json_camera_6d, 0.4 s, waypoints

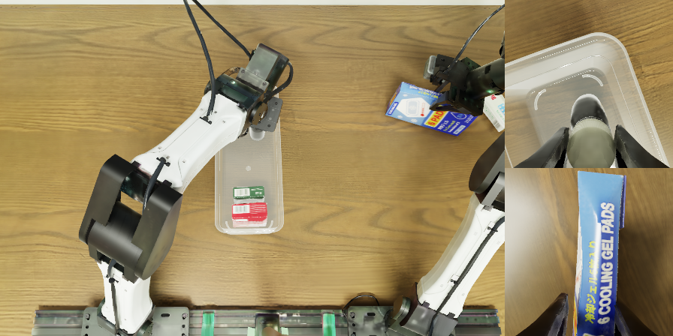R 391 -143 893, -40 17 90, 28 -91 30, 28. L 12 -117 869, 13 -10 99, 95 30 -9, 29. Camera 893, 1 -32 -95
{"right": {"position": [0.391, -0.143, 0.893], "rotation": [-0.869, -0.378, -0.320, 0.285, -0.910, 0.300], "gripper": 0.028}, "left": {"position": [0.012, -0.117, 0.869], "rotation": [0.290, -0.948, -0.130, 0.948, 0.303, -0.095], "gripper": 0.029}}

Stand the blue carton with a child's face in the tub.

{"right": {"position": [0.391, -0.151, 0.870], "rotation": [-0.869, -0.377, -0.319, 0.285, -0.910, 0.300], "gripper": 0.025}, "left": {"position": [0.012, -0.115, 0.867], "rotation": [0.288, -0.950, -0.123, 0.949, 0.300, -0.095], "gripper": 0.042}}
